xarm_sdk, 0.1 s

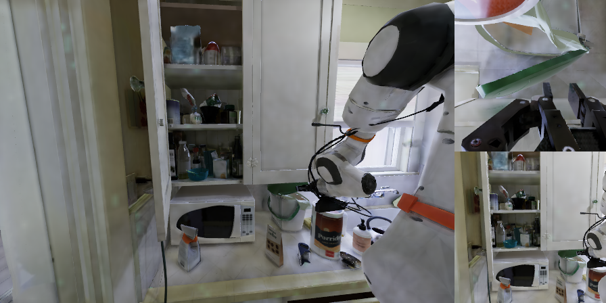R 454 -358 308, 87 -33 -38, 36 93 1, 21. Camera 14 369 593, 85 -51 -11, -52 -86 -1
arm.set_servo_cartesian([454.2, -358.1, 307.6, 179.1, 67.9, 158.3])
arm.set_gripper_position(215)

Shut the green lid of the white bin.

arm.set_servo_cartesian([468.6, -340.9, 293.8, 175.9, 66.2, 153.9])
arm.set_gripper_position(219)
